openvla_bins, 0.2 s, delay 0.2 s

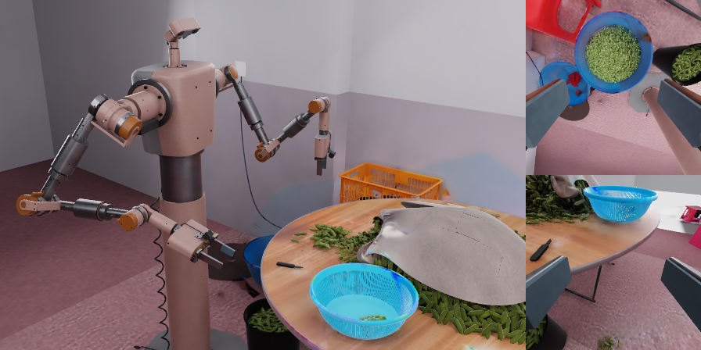R -113 245 1550, 87 45 -20, -35 29 -89, 78. L 253 -26 2270, -1 93 36, -31 34 -89, 78. Camera 859, 0 -94 -34

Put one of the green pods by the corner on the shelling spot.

127 129 129 128 128 128 255 133 145 90 122 144 134 255
